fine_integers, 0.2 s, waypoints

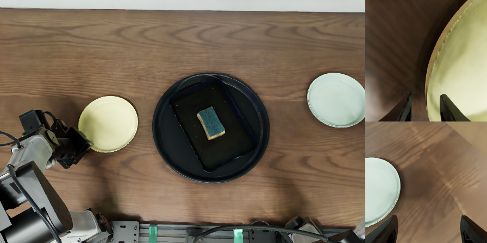R 240 -512 189, 59 -48 -65, -64 -77 0, 55. L 245 325 26, 27 -27 -92, 71 -59 38, 26. Camera 31 22 915, 32 2 -95, 3 -100 -1
23963,-51187,18884,24667,-8895,11403,5483,24513,32527,2638,25102,11608,1946,2562

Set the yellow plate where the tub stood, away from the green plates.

23965,-51185,18881,24670,-8895,11405,5459,25292,33118,7118,25234,11557,2442,2570
